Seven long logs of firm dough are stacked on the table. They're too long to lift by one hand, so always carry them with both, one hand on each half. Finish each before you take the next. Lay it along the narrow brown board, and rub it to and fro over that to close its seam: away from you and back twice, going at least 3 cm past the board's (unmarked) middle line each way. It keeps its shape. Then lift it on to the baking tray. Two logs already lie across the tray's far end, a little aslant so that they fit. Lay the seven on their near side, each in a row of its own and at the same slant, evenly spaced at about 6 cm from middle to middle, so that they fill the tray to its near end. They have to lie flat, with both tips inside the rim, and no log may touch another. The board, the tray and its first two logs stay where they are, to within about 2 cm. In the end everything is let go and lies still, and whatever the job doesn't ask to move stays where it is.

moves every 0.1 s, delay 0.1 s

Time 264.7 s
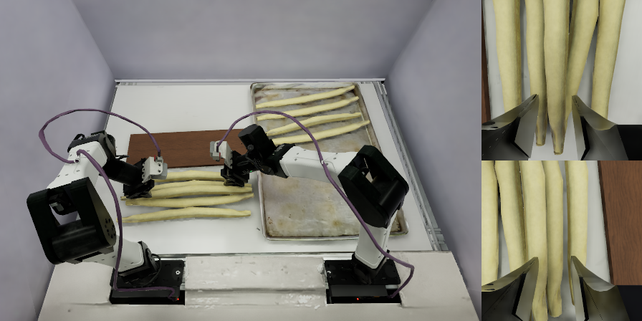C560 R485699347421561503502497600037 L430698338557582509517499401038

R490488480497497507500
R491485483498497506500
R493486484498497505500
R495487484498496504500
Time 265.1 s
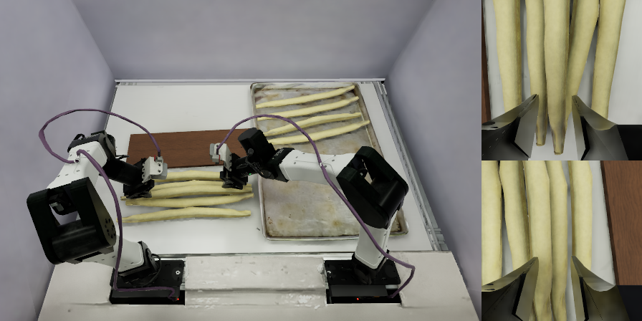C560 R484700346419559504502497600037 L430698338557582509517499401038

R495487483497496504500
R496488483497496504500
R496489485498497503500
R497492490498498503500
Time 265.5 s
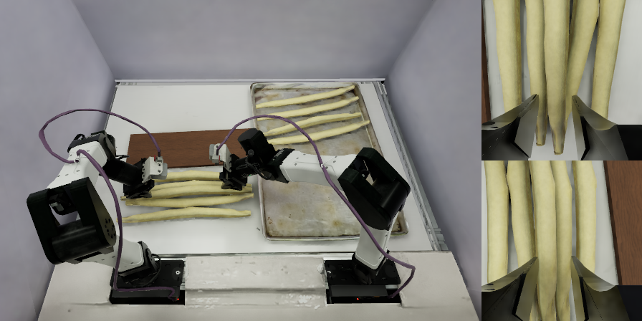C560 R483698344418557502501498600037 L430698338557582509517499401038

R499496496
hold
R502503501
R502503502
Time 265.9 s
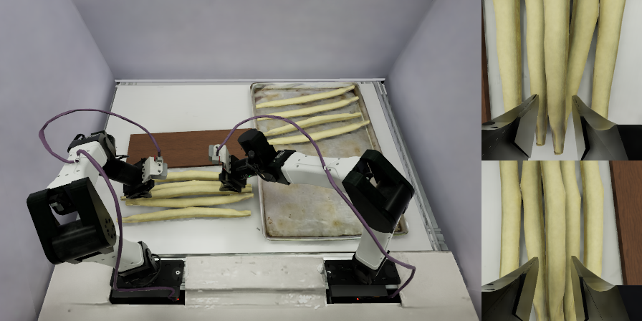C560 R482696342416555499499500600037 L430698338557582509517499401038

R501503502
R501502502
R501502502
R501502502
R501502502
R500502501
R500502501
R500510500500500499506 L500505500499500500506
R501517500500500498506 L500511500499500499506
R501517500 L500510500499500499505
R502522501 L500514500
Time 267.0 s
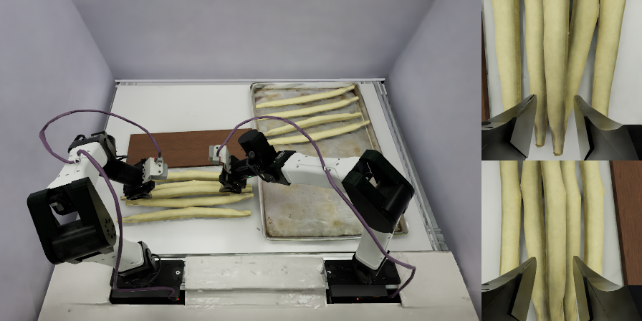C560 R482696341416554499499500600042 L430699338557582509517499401043

R501525502 L500516502
R501527501 L500519501
R501523501 L500515502
R501519502 L500513503
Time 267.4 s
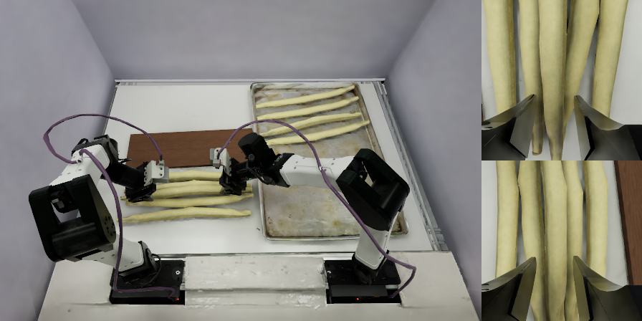C560 R482700341416555499499500600042 L431702337557582508516499401043

R500516503 L499511503
R500518502 L500513502
R501521501 L500514501
R502519500 L500511501
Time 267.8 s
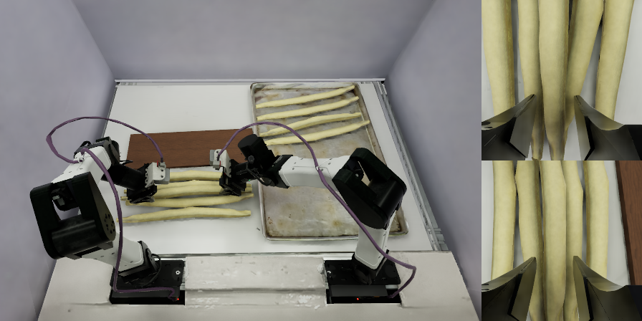C560 R482702342416554499499499600042 L431705337557582509516499401043

R502517501500500498500 L500509502
R501514501 L500508502
R501513501 L500507501
R501513501 L500506500
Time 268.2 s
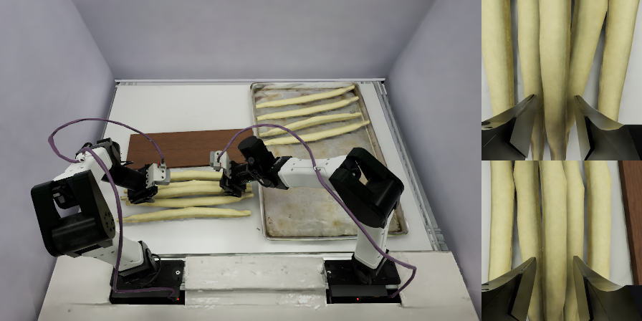C560 R482704342416554499499499600042 L430706338557582509516500401043

R502514500 L500505500
R502513500 L501505500
R502513500 L501505499
R502512500 L500504500
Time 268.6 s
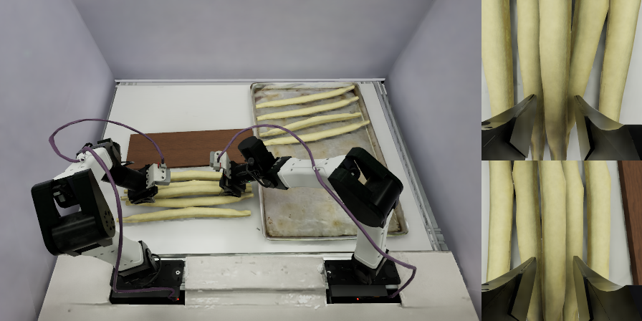C560 R482704342416554499499499600042 L430707338557582509516500401043

R502508501 L501503499
R501503501 L501503499
R501503501 L501503499
R501503501 L501503499
R501503501 L501503499
R501503501 L501503499
R501503500 L501503499
R501503500 L501503499
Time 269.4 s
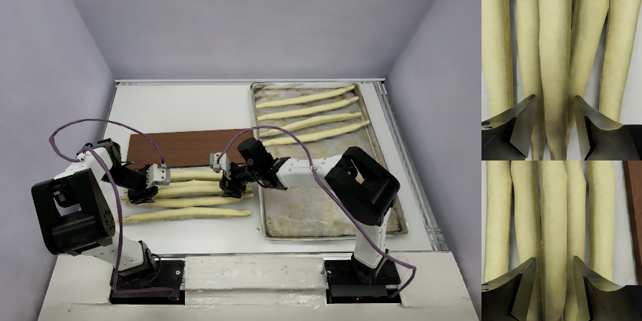C560 R482706342417555499499500600042 L430707338557582509516499401043

R501502500 L501503499
R501502501 L501503499
R501502500 L501503499
R501502500 L501503499
R501502500500500500469 L501503499499500500469
R501502500500500500469 L501503499499500500469
R501501499500500500478 L501503497498500500477
R500500500500501500485 L501503497498500500486
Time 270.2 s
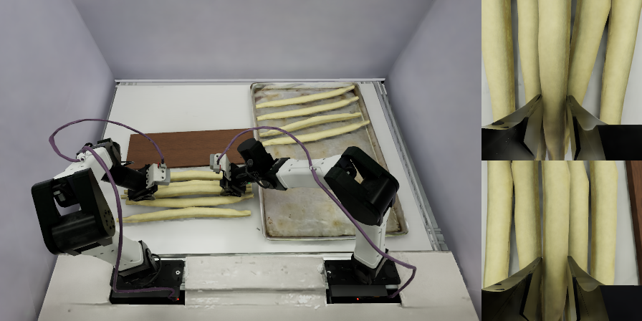C560 R482707341417555498498500600028 L430707338557582509516500401027

R500500501500501500485 L501503497498500500486
R501500501500501500485 L501502497498500500486
L500502497
L500502498
L500502498
L500502498
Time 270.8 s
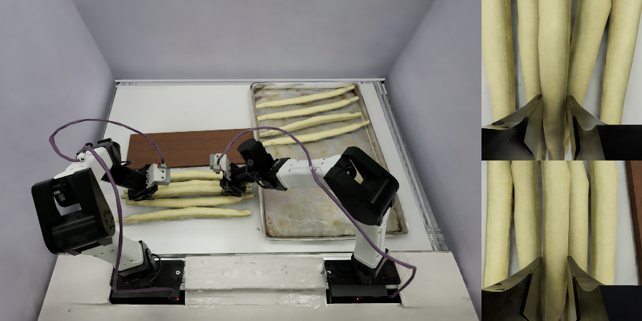C560 R482707341416555498498500600028 L430707339557582509516500401027

L500502498
L500502498
L500502498
L500502498
L500502498
L500502498
L500502498
L500502498
L500502498
R499488501501500500490 L500494498
R499478502501500501490 L499485499500499500490
R499464502 L500472499
R499452502 L500458499
R498449515 L500454514
R498450530503500502490 L499453529
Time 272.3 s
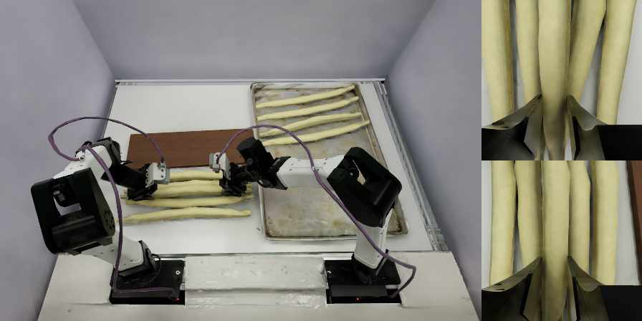C560 R482704341418557498499502600028 L431705338558581507515498401027

R497459533503499503490 L499461531
R500472538501499503490 L500475536500499500490
R499483540 L499485537
R497488544500498503490 L498489540
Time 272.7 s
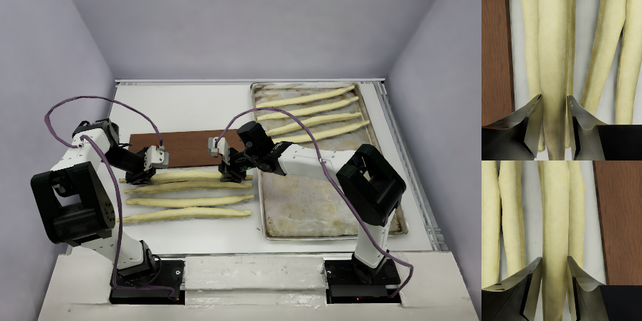C560 R482697350418557501501499600028 L431697349558581508513500401027

R497491548501498503490 L498490543
R498491548502498504490 L498490544
R498491546502498504490 L498490542
R498495540502498504490 L499494537501498501490
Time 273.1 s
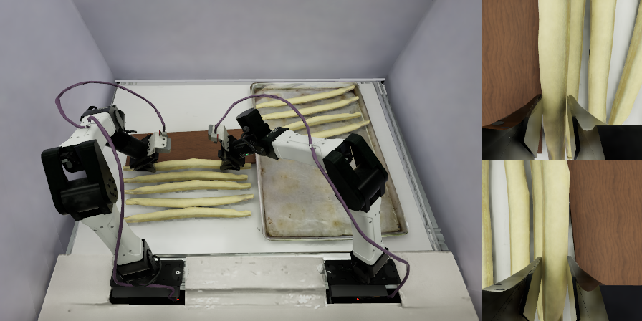C560 R482700363419558501502501600028 L430700361558581505513498401027

R498496533502497504490 L499496529
R498494525502497504490 L499495521502498500490
R498495519503497505490 L498495514502497501490
R498493516503497505490 L498493511503498501490
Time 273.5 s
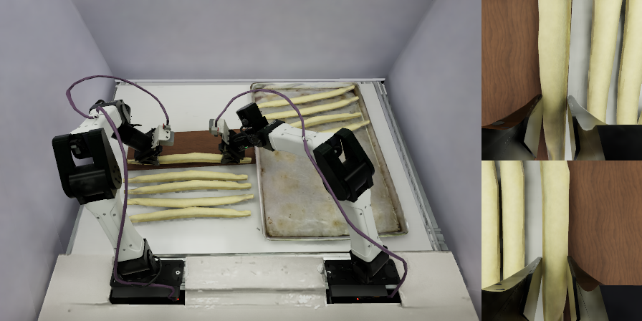C560 R482705370420559500502503600028 L430705369558582504512496401027

R498492515504498506490 L499492510504498501490
R497492515504498506490 L498492510504498501490
R497492514504498506490 L498493509504498501490
R497495514504498506490 L498496508503498501490
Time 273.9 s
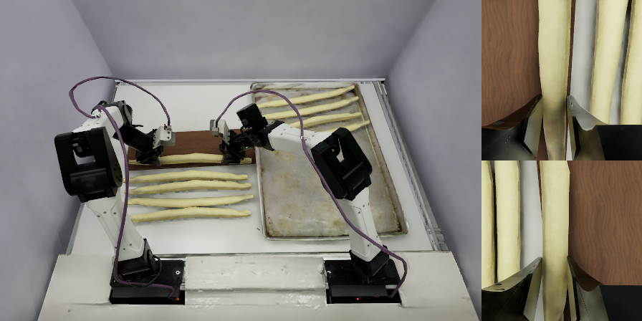C560 R482707371420559500502503600028 L431707370558582504513496401027

R497498514504498506490 L498499508503498501490
R497501514504498506490 L498501508503498501490
R497501514504498506490 L498502508503498501490
R497501514504498505490 L498502508503498501490
R497501514505498505490 L498502508503499501490
R497501513505498505490 L498502508503499501490
R497501513505498505490 L498502508503499501490
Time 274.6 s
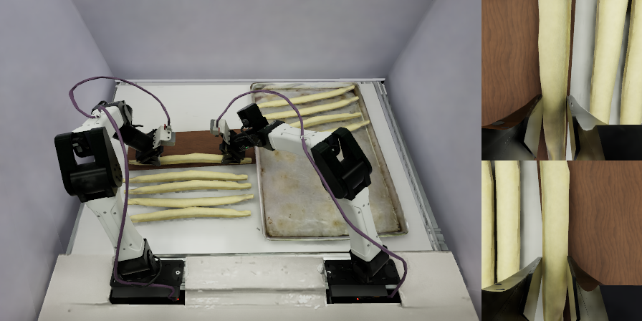C560 R482707371419559499502504600028 L431707370558582504513495401027

R496501513505498505490 L498502508503499501490
R497501513505498505490 L498502508503499501490
R496501513505498505490 L498502508503499501490
R496501513505498505490 L498502508503499501490
R496501513505498505490 L498502508503499501490
R497501513505498505490 L498502508503499501490
R497501513505498505490 L498502508503499501490
R496501513505498505490 L498501508503499501490
R496501513505498505490 L498501508503499501490
R496501513505498505490 L498502508503499501490
R496501513505498505490 L497502508503499501490
R496497520505498505490 L497498515504499501490
R496493526505498505490 L497495522504499501490
R495493541506498505490 L497495537504499501490
R495493555507498505490 L495494551505499501490
R494493563509499504490 L494494560508499501490
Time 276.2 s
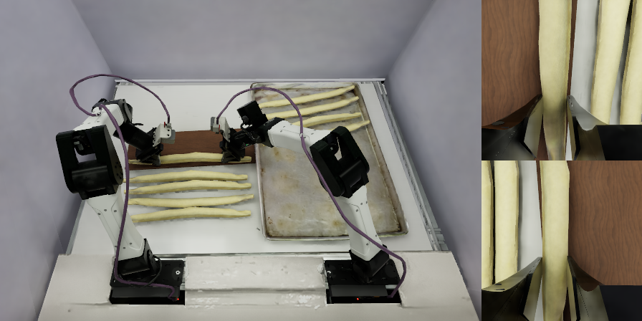C560 R482707373419558496501508600028 L430707372558581501514491401027

R496494563512499504490 L496494561510500502490
R498493555511500503490 L498494554510500502490
R500500500500500500490 L500500500500500500490
R500500500500500500490 L500500500500500500490
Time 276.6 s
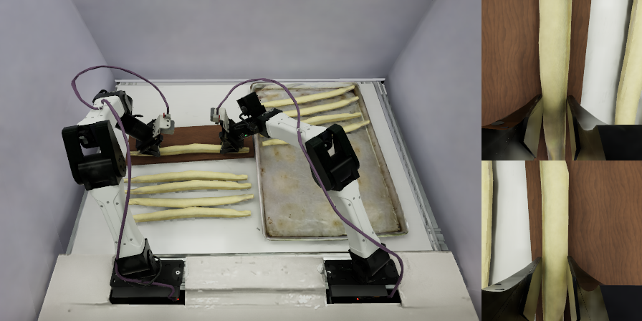C560 R480707383417556496500507600028 L429707380558581502515492402028

R503501484 L503500484
R503501484 L503501484
R505500489 L502501486
R505500489495500498490 L502501486495500500490
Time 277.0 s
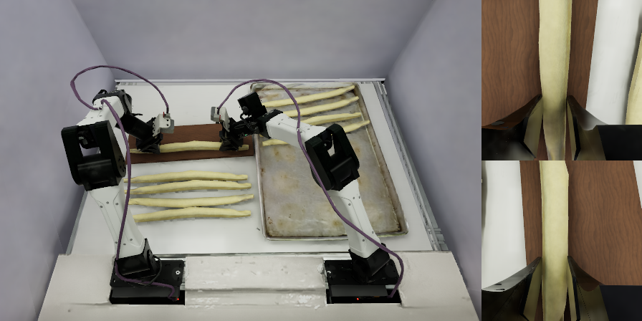C560 R480707384416554500500501600028 L428707382558581507516498401028

R505501488494500498490 L502501486494500499490
R505501489494500497490 L502501486494500499490
R505502487494500497490 L502502485494500499490
R505503486494500497490 L503504483494501499490
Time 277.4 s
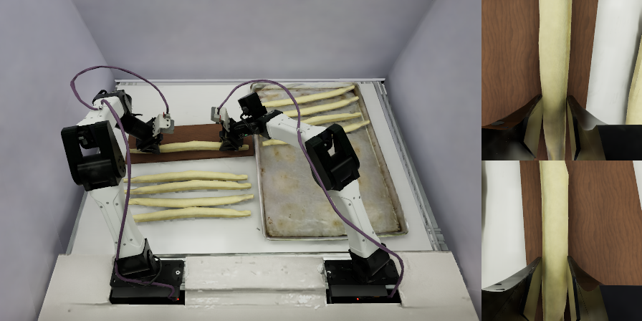C560 R480707384416554500501500600028 L428707382558581508516498401028

R505503482494501498490 L503504479494501499490
R506504478494501498490 L504505475494501500490
R506504474493501498490 L504505471493501500490
R506504472491501497490 L504504469491501499490
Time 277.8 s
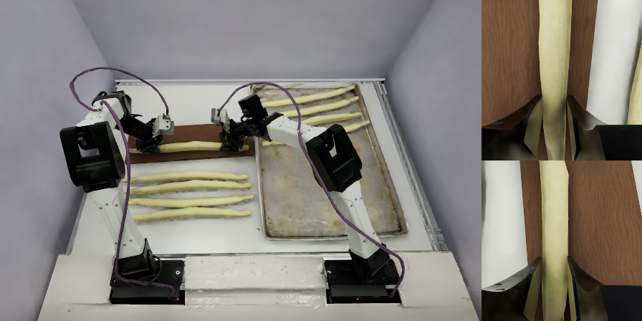C560 R480707383416554503502497600028 L429707382558581510514502401028

R506504473489500497490 L503505468489500499490
R506504472488500497490 L503505466488500499490
R505504470487499498490 L504504464487500499490
R505504468487499498490 L504503463487500499490
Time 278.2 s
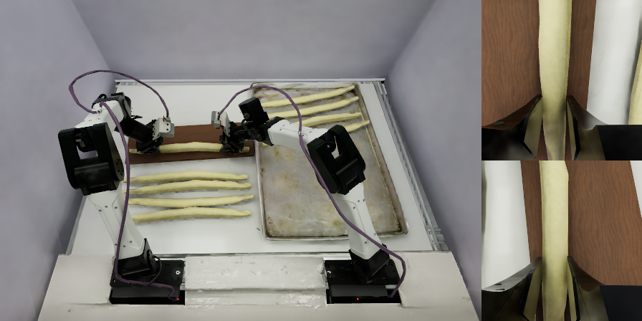C560 R481707382416554507504493600028 L429707381558581512513505401027

R505504468486499498490 L504503462486499499490
R505503468486499498490 L504504461485499500490
R504503470485498498490 L503504462485499500490
R503503472485498498490 L502504464484499500490
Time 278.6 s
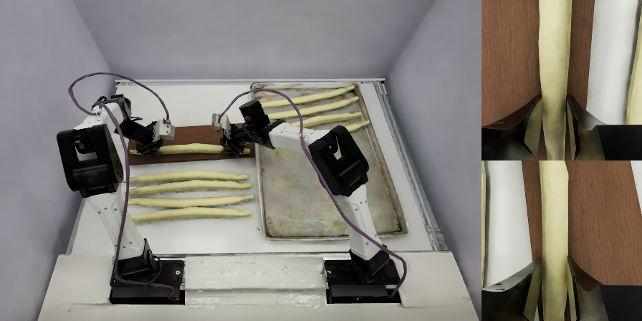C560 R481707380416554508505492600028 L430707380558580513512507401027

R503503473485498498490 L502504464484498500490
R503503473485498498490 L502504464484498500490
R503503473485498498490 L502504464484498500490
R503503473485498498490 L502503465484498500490
R503503474485498498490 L502503466484499500490
R503503475485498498490 L501504465484498500490
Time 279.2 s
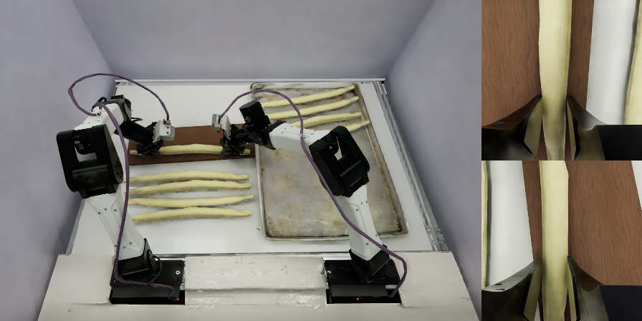C560 R481707380417554508505492600028 L430707379559580513512507401027

R502504476486497498490 L501504466484498500490
R502504478488497499490 L501504467484498501490
R501504481490497499490 L500504470485498501490
R500503484492497500490 L499504471486498501490
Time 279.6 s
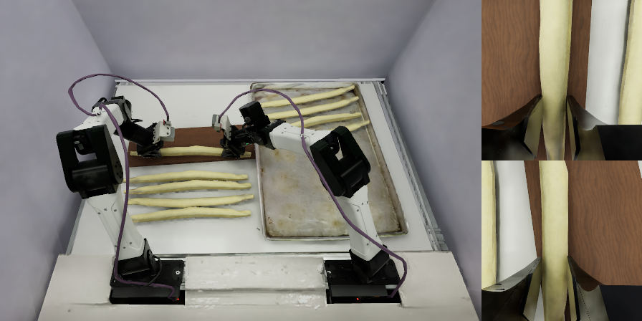C560 R482707377417556506506498600028 L430707378559580511511505401027

R500503487494497500490 L499504474487498501490
R499503490496497501490 L498504476488498501490
R498503491497496501490 L498504478489498502490
R498503493498496501490 L498504479489498502490
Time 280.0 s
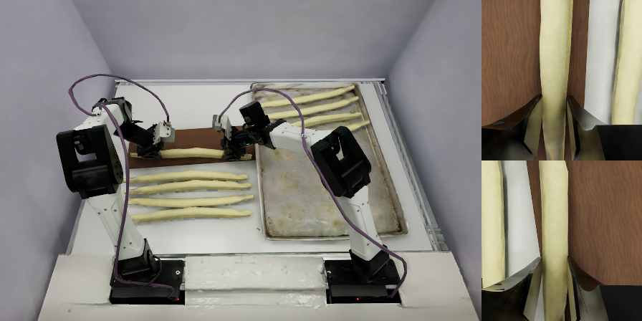C560 R483707376418557504507503600028 L431707376560579509511503401027

R498503493498496501490 L497504479489498502490
R498503493499496501490 L497503479489498502490
R498503494499496501490 L497503479489498502490
R498503494499496501490 L498503480489498502490
R498503494499496501490 L498503480490498502490
R498503494499496501490 L497503480490498502490
R498503494499496501490 L497503480490498502490
R498503494499496501490 L498503480490498502490
R498503494499496501490 L497503480490498502490
R498503494499496501490 L497503480490498502490
R498503494499496501490 L497503480490498502490
R497491496500496502490 L497494481490498502490
R496480497501496502490 L497485482491498502490
R495474499501496502490 L496478483491498502490
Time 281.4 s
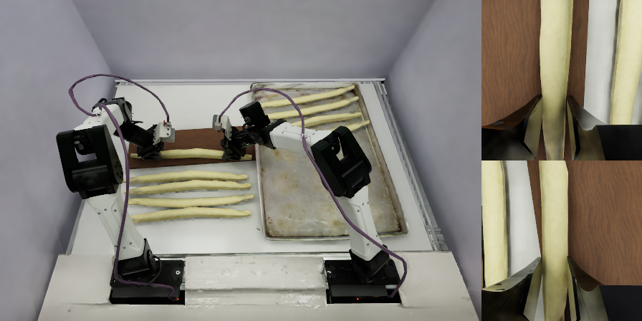C560 R483707375418557503507504600027 L431707376560579508511502401027

R494468505503496502490 L494472487493498502490
R491469520511498503490 L492472501499499503490
R489471535517498505490 L490471515506499503490
R487473545521499507490 L488473523510500503490
